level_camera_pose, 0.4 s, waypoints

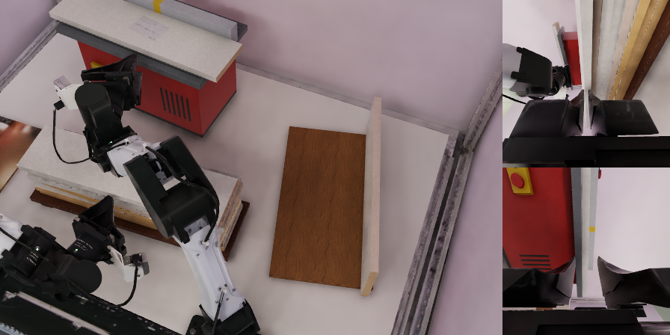R -251 830 843, -2 3 100, -2 -100 3, 42. L -274 923 563, 52 14 85, -5 99 -13, 4. Camera 1073, 0 82 58, 100 0 0
R437708461498503600498400503042 L431731391552514585495599487004

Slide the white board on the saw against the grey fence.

R450707449481500598500400500058 L429726392555513583495599488019
